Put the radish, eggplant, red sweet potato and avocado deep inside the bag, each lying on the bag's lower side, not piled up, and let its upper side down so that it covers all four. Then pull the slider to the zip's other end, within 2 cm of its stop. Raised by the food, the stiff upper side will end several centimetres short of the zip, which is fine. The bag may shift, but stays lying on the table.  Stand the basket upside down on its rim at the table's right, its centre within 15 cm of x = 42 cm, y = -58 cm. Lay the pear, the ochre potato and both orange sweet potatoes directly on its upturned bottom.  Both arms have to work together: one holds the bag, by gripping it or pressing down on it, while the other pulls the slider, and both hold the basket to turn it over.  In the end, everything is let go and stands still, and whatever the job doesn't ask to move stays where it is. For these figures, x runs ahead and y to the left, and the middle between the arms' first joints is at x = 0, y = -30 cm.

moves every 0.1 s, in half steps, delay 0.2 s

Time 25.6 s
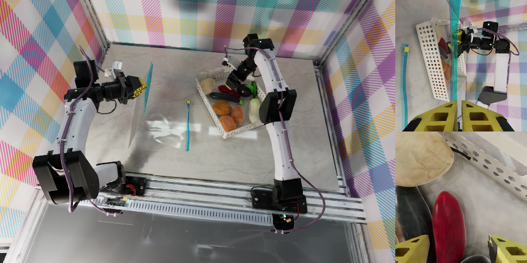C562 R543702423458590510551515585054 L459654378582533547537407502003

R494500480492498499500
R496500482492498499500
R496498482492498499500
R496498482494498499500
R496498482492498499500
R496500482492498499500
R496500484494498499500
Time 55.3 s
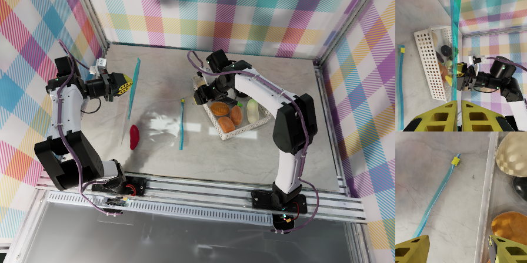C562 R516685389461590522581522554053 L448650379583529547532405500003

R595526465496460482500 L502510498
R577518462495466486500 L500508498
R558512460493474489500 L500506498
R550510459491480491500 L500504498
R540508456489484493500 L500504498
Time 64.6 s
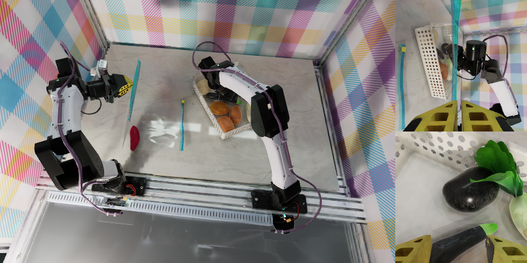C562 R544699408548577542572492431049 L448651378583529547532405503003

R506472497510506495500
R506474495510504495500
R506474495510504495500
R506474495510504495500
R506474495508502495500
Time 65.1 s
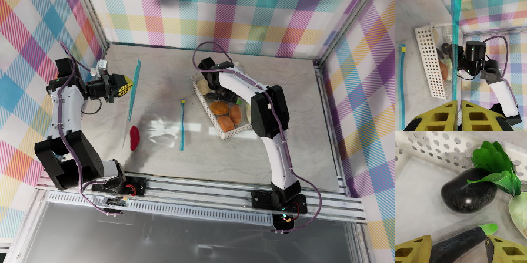C562 R544699408549576543571494430049 L448651378583529547532405503003

R506474495508502495500
R506474495508502495500
R506474495508502495500
R505474493508502495500
R505474493508502495500
R504478496508502495500
R504484496506502495500
R504488496504502496500
R504488496
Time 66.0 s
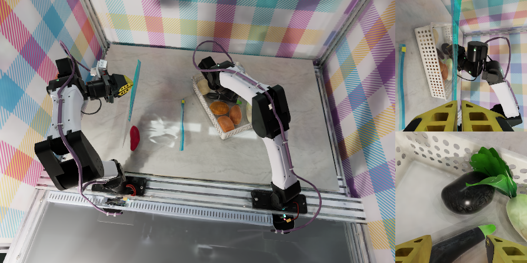C562 R544697408549575544571495430049 L448651378583529547532405503003

R504488496
R504488496
R504488496504502496500
R504488496504502496500
R504490498
R504490498
R504490498
R502490498
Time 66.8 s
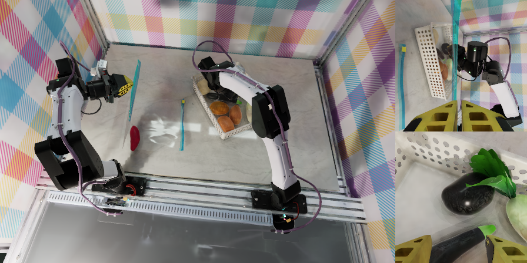C562 R544696408550574545571495430049 L448651378583529547532405503003

R502490498
R504492500504506498538
R508496503504508498538
R513502509504516498519
R519510514502522496500
R528524519499530494500
R538552514491536491500
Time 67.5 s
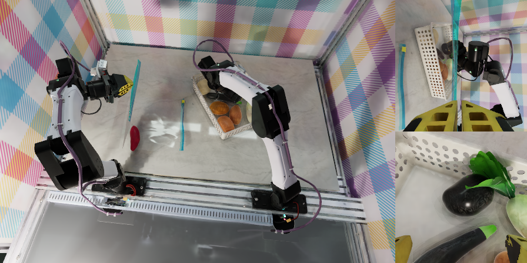C562 R543693410550573546568501426086 L448651378583529547532405503003

R553570509485536487500
R563572504485536487500
R564564498485526487500
R556556495487518489500
R548550493489510489500
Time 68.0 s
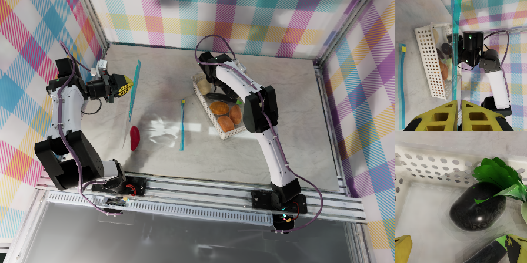C562 R547700416557574537553502415086 L448651378583529547532405503003

R534544495489506489500
R530548495489504489500
R528548497491504491500
R530552499491504491500
R532556501489502491500
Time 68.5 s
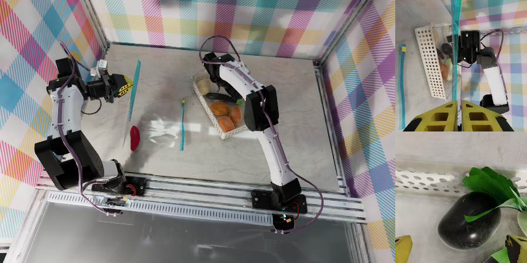C562 R551701417559573534550501413086 L448651378583529547532405503003

R532552501491502491500
R532552501491502491500
R526548499489500491500
R522538500491500491500
R520536496489500491500
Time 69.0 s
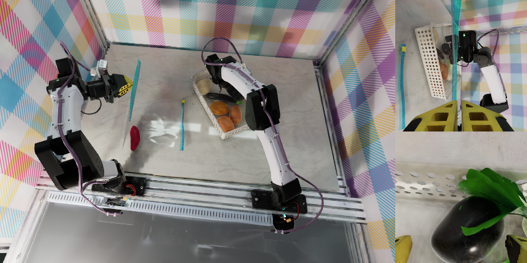C562 R554705417559573533548501412086 L448651378583529547532405503003

R518536494489500491500
R518536494489500491500
R518536494489500491500
R518536494489500491500
R518536494489500491500
R518534494489500491500
R514528495491500495500
R506518495494498497500
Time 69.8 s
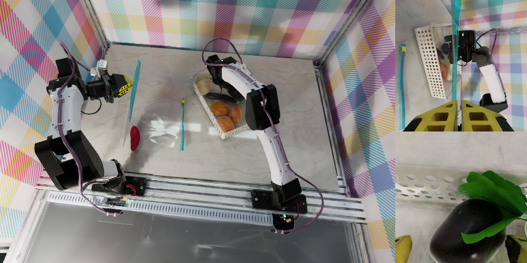C562 R555707418561572532548498412086 L448651378583529547532405503003

R502506496
R502504496
R502504496
R500504496
R500500498
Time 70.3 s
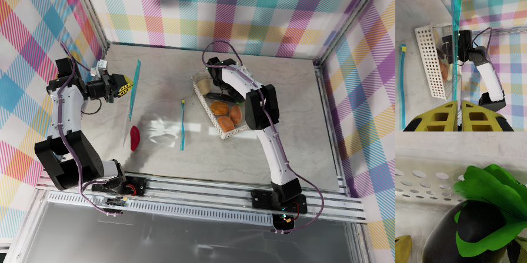C562 R556709417562572531549495413086 L448651378583529547532405503003

hold
R500500498498500500460
R500500498498500500460
R500500498500500500460
R500500498500500500460
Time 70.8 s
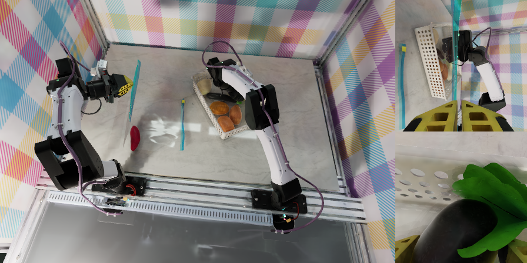C562 R556709417562572531549495413067 L448651378583529547532405503003

R500500498500500500460
R500500498498500500460
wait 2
R489488493504500502490
R477474488508500503490
R456450480513494505490
R437422476517490508490
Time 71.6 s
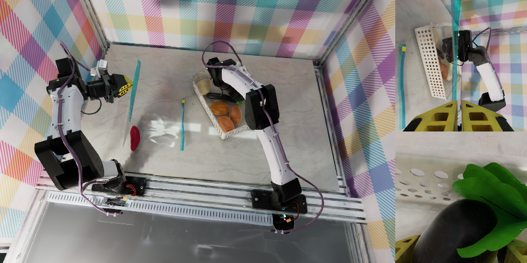C562 R556710417563572531549495413067 L448651378583529547532405503003

R405390473511468511490
R381362477507446513490
R373350478503430512490
R375350478499420508490
R377374476495414507490
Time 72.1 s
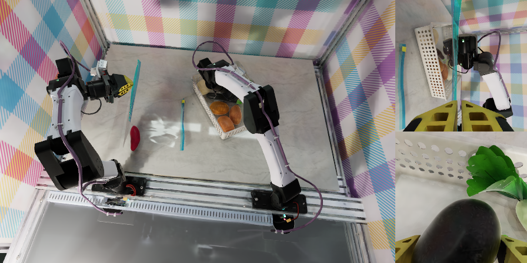C562 R542697412554571544566496425067 L448651378583529547532405503003

R375398474492410505490
R373426472493408507490
R369438474495406511490
R365446475497406514490
R359444475502404516490
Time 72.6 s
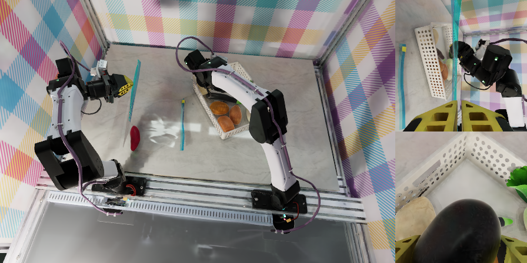C562 R523683407529575559594490467067 L448651378583529547532405503003

R355446474506404520490
R352448470508402521490
R350452468512402523490
R348452468514402523490
R344460467514400525490
